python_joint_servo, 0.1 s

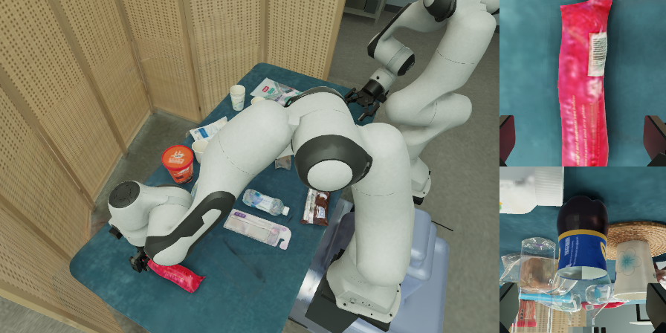R joints -64 1 3 -157 44 110 -27, 237 -382 125, 32 75 -57, -92 39 0, 85. L joints 7 22 20 -119 -13 141 -12, 533 515 123, 3 0 -100, 4 -100 0, 85. Camera 106 699 997, 32 -55 -78, -86 -50 0
right.servo_j([-1.119, 0.020, 0.056, -2.744, 0.760, 1.926, -0.470])
right.gripper.move(0.085)
left.servo_j([0.123, 0.392, 0.348, -2.070, -0.225, 2.452, -0.202])
left.gripper.move(0.085)

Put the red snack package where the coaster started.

left.servo_j([0.064, 0.178, 0.407, -2.144, -0.091, 2.303, -0.304])
